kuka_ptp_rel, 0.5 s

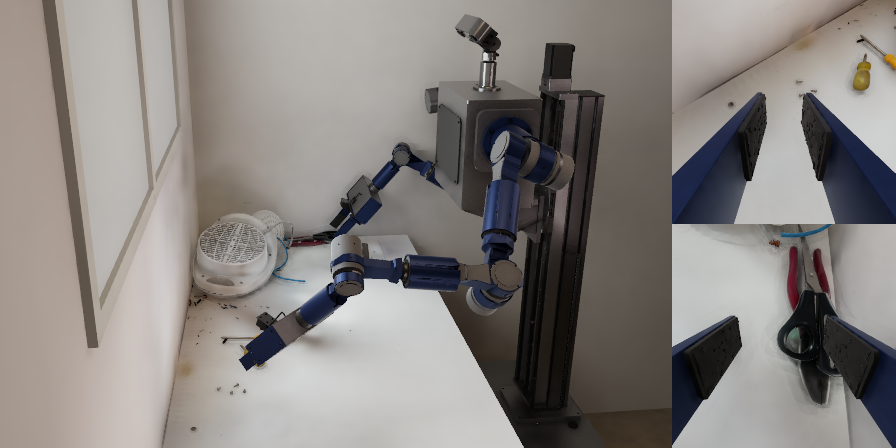R joints 83 -94 -79 -127 -2 79 -18, 337 -351 60, 62 -12 -77, 3 -98 17, 65. L joints -114 -44 101 -78 -79 64 46, 590 526 131, 55 -46 -70, -63 -78 0, 26. Camera 557 1775 858, -10 -93 -34, -99 10 0

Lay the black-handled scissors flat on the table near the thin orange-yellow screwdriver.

R: PTP_REL {A1 0.55, A2 0.03, A3 0.05, A4 2.17, A5 -0.36, A6 -1.61, A7 0.40}
R: GRIP(30.8)
L: GRIP(25.8)
